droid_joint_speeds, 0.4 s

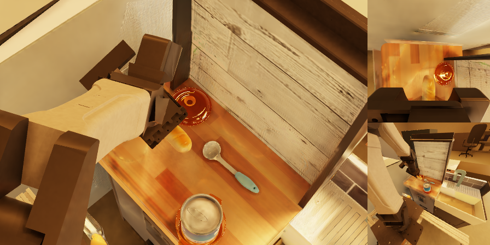R joints 28 104 60 -20 -9 -60, 347 176 77, 30 35 -89, 95 -5 31, 28. Camera 107 -119 806, 33 35 -88, 73 -69 0

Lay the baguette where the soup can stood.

[0.39, 0.09, 0.11, -0.11, 0.07, 0.50, 0.80]
